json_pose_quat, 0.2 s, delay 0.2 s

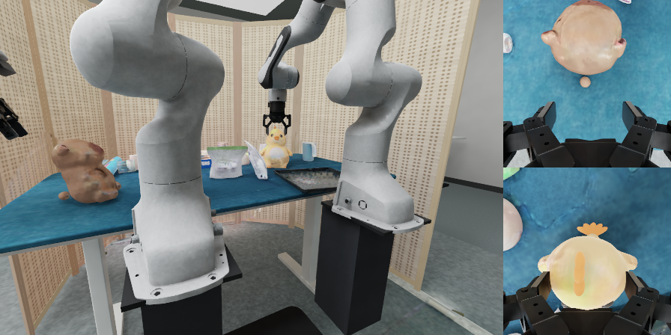R 571 -298 167, 0 -1 -100, -44 -90 0, 76. L 336 596 204, 6 -42 -90, -99 -14 0, 70. Camera -437 277 251, 89 -39 -22, -40 -92 1
{"right": {"position": [0.571, -0.298, 0.167], "rotation": [0.002, 0.974, -0.226, 0.002], "gripper": 0.076}, "left": {"position": [0.336, 0.596, 0.204], "rotation": [0.143, 0.737, -0.640, 0.165], "gripper": 0.070}}

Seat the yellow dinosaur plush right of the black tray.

{"right": {"position": [0.556, -0.307, 0.199], "gripper": 0.067}, "left": {"position": [0.336, 0.595, 0.204]}}
